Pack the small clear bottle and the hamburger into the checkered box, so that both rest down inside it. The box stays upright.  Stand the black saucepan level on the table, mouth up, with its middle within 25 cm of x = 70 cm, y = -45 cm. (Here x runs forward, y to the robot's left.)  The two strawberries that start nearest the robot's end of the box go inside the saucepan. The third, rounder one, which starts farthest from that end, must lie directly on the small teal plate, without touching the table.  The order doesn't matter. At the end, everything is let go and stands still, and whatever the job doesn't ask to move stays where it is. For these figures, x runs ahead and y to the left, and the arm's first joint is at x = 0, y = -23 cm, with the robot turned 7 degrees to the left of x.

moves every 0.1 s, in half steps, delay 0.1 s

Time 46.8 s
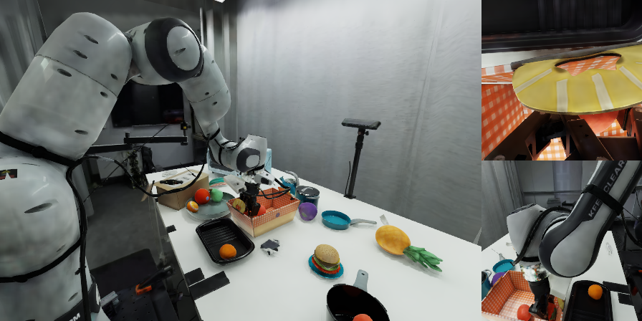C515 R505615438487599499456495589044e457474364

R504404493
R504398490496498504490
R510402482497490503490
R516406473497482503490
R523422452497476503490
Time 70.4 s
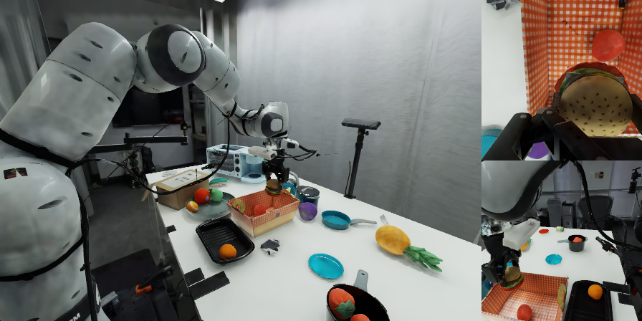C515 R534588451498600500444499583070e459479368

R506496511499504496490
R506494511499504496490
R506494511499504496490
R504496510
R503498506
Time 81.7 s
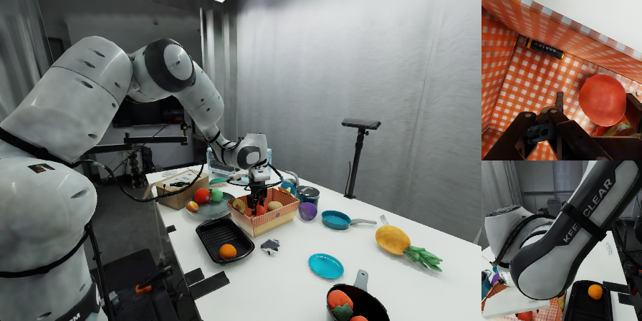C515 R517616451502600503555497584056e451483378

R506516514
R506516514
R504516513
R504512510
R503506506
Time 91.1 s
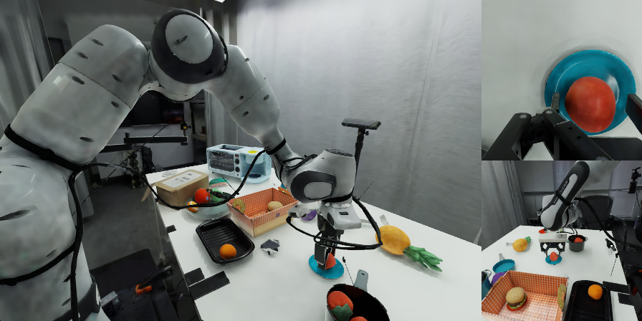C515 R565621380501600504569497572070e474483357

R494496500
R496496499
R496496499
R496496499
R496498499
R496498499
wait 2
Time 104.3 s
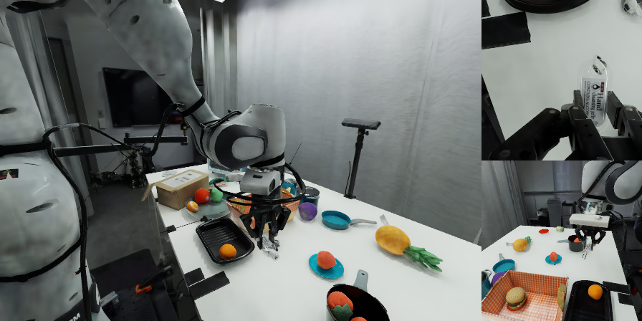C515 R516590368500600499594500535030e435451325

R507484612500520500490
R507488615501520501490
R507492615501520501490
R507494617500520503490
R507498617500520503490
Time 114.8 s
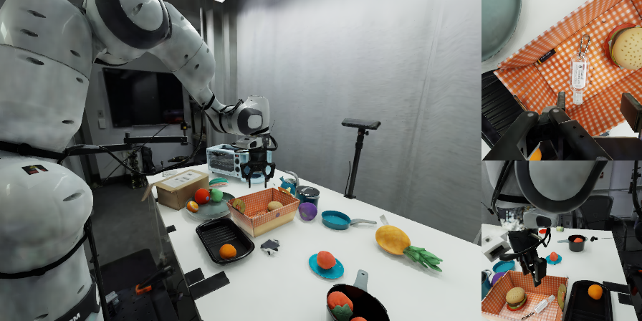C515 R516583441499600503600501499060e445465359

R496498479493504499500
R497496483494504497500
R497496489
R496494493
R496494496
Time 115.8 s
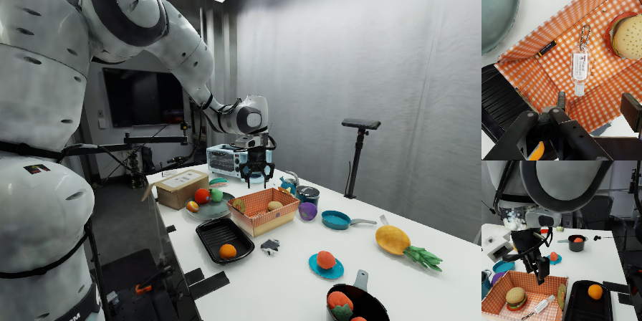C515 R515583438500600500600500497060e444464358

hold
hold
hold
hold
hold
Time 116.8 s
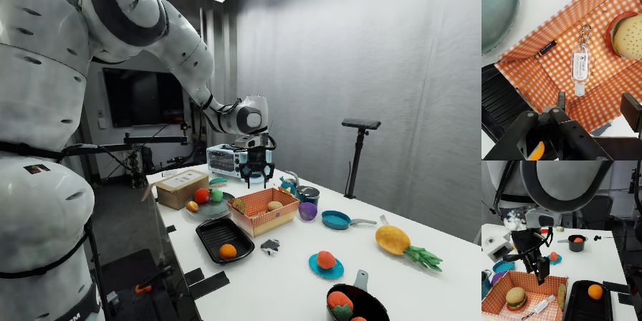C515 R515583438500600500600500497060e444464358

done
